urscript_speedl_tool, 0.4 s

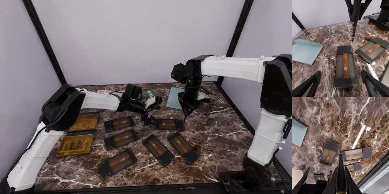R 184 488 481, 1 100 -1, 34 -1 -94, 15. L 60 555 535, 89 46 0, -5 10 -99, 90. Camera 622, -1 63 78, 100 1 0

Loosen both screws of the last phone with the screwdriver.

speedl(in_tool([0.000, -0.001, 0.018, 0.00, 0.00, 0.00]), a=5) # right
rq_move(255) # right
speedl(in_tool([-0.021, 0.009, 0.005, -0.04, -0.05, -0.05]), a=5) # left
rq_move(12) # left
